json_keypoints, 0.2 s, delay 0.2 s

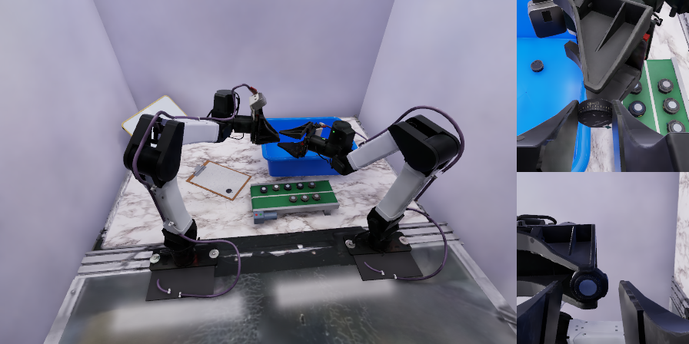R 297 -32 223, 55 83 5, -3 8 -100, 46. L 294 -3 239, -1 -99 -10, -100 1 2, 27. Camera -386 112 710, 73 -6 -68, -8 -100 0
{"right": {"points": [230.6, -131.8, 216.6, 297.5, -34.5, 256.1, 295.6, -29.0, 190.0]}, "left": {"points": [295.9, 116.2, 251.5, 271.0, -2.9, 239.6, 317.9, -3.4, 238.7]}}

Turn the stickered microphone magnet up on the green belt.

{"right": {"points": [231.6, -125.3, 217.3, 299.9, -29.4, 257.9, 298.4, -23.4, 191.8]}, "left": {"points": [295.9, 116.2, 251.5, 276.9, -2.9, 239.5, 312.0, -3.3, 238.8]}}
